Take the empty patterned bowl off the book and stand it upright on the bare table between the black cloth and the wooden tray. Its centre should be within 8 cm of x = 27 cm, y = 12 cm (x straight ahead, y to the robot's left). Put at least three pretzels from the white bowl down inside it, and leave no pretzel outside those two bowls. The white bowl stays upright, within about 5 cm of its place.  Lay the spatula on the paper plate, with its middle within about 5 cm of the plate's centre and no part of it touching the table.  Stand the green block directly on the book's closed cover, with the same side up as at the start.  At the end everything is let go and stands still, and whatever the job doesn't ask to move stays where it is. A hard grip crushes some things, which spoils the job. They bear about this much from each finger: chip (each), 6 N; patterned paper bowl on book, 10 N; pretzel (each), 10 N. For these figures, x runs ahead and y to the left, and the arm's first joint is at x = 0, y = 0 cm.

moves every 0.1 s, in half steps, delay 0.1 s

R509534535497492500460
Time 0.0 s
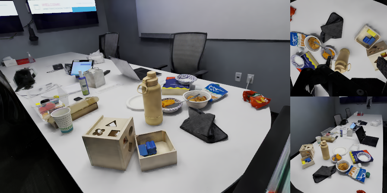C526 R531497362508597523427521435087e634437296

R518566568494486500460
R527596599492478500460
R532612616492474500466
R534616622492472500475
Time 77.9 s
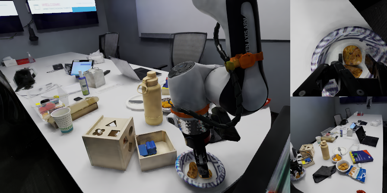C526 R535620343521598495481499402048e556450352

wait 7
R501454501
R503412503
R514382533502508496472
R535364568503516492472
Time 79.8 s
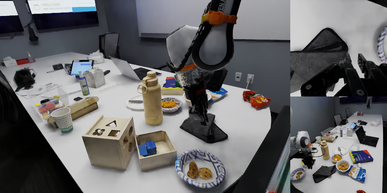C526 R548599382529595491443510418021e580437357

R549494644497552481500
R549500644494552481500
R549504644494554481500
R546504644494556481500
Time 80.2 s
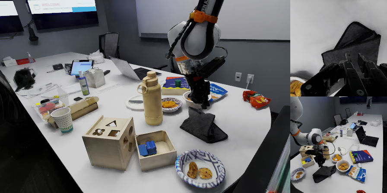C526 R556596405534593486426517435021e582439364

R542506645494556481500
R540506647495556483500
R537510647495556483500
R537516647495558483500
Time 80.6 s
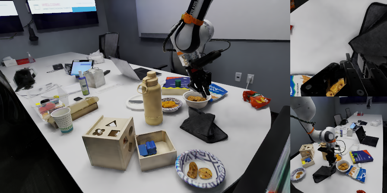C526 R565595428537590479413525457021e582446374

R531532633494548487500
R525550620492538491500
R514562590490524495500
R506568567490516498500
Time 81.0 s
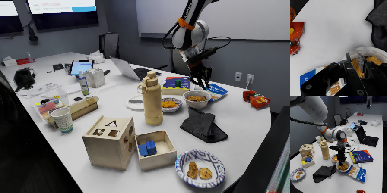C526 R571597449538589473408532477021e580456385

R498560542489510499500
R493546528490508501500
R491528514490506501500
R491514502490506504500
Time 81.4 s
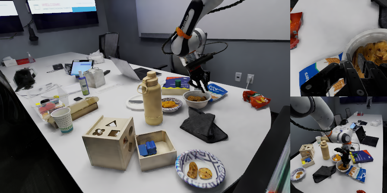C526 R573604457539588472408534479021e579466392

R493506495490506504500
R493502490490506504500
R495502488490506504500
R495504488490506504500
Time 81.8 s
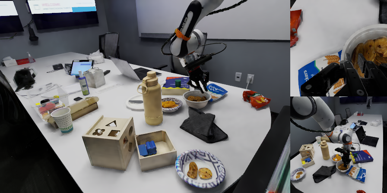C526 R572605459539587471408534480021e578468393

R496506490493504504500
R497506494493500504500
R497504497
hold
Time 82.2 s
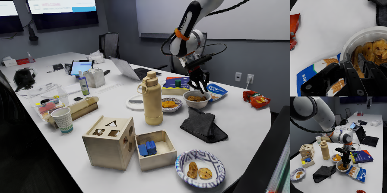C526 R572606457537587467407533481021e578469394

hold
hold
hold
hold
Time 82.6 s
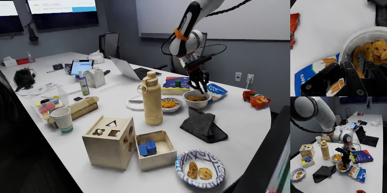C526 R572606458537587467407532480021e578469394

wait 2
R504508499503502500500
R507518499
R510526499
R510534499504504499500
R510536502
R507534505506504500500
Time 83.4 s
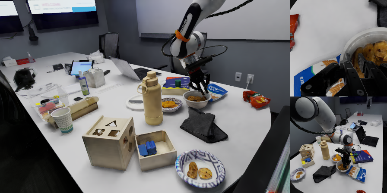C526 R573608457537586465407532480021e579470395

R502530509506502500500
R498526510507502502500
R494526511507502502500
R494526511507502502500
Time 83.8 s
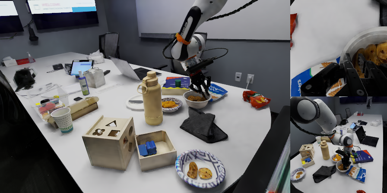C526 R574611456537586465407532480021e579472396

R494522511507502502500
R494518511507502502500
R495514510506502500500
R495512510506502500500
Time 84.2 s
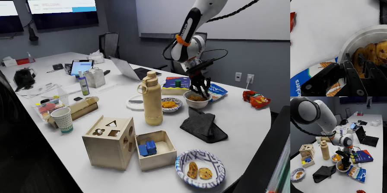C526 R574612456537586465407532480021e578473396

R495512510506502500500
R497510508506502500500
R498508504
R500504503
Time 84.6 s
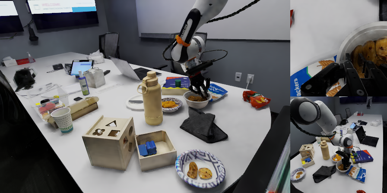C526 R573614457536587466407531481021e578473396

hold
hold
hold
hold
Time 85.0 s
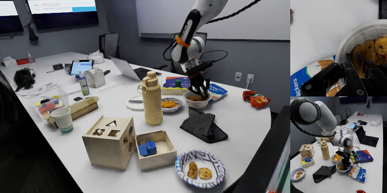C526 R573614457536587467407532482021e578474397

R499498499504502504500
R496498498509504510500
R496496496511506515500
R498492489512506519500
R498486483510506520500
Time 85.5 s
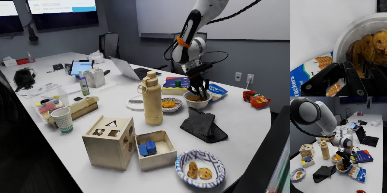C526 R572616460532590470405529485021e579473397

R497480479510506523500
R496478477511504525493
R497480476511502528493
R500480476511500530495
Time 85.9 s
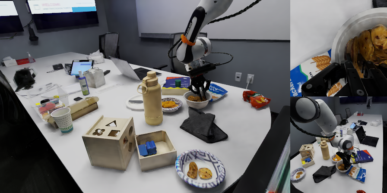C526 R571616461522595476403521491016e582470396

R500480473512500532500
R503478473514500533500
R503478473514500533500
R503476473515498532500
